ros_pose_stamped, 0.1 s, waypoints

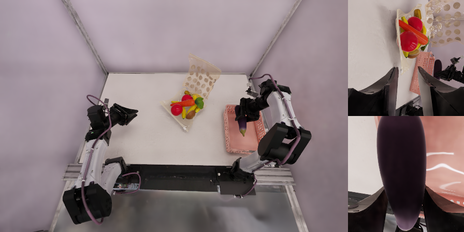R 269 -340 140, 19 25 -95, -11 -96 -27, 44. L 277 245 182, 82 -41 -39, 23 -39 89, 27. Camera -122 16 838, 50 2 -87, 2 -100 -1
right_pose: {position: {x: 0.2691, y: -0.3396, z: 0.1398}, orientation: {x: -0.985, y: 0.070, z: -0.089, w: 0.131}}
right_gripper: {position: 0.0437}
left_pose: {position: {x: 0.2773, y: 0.2449, z: 0.1817}, orientation: {x: 0.758, y: 0.349, z: 0.345, w: 0.429}}
left_gripper: {position: 0.0269}

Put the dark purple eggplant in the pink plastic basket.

right_pose: {position: {x: 0.2679, y: -0.3406, z: 0.0646}, orientation: {x: -0.985, y: 0.065, z: -0.093, w: 0.130}}
right_gripper: {position: 0.0365}
left_pose: {position: {x: 0.2774, y: 0.2448, z: 0.1817}, orientation: {x: 0.761, y: 0.346, z: 0.344, w: 0.428}}
left_gripper: {position: 0.0261}
